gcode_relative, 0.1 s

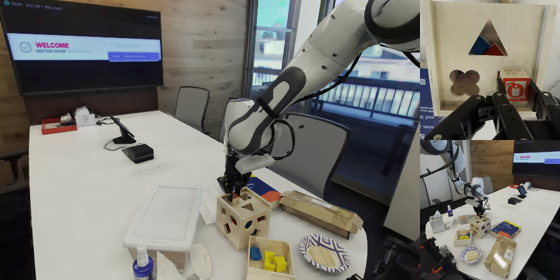R 629 85 156, -2 1 -100, 1 100 1, 30. Camera 90 566 637, 77 -53 -35, -56 -83 2

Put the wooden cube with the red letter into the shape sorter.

G91 G1 X0.6 Y0.0 Z0.4 A0.0 B0.0 C0.0 S0.3
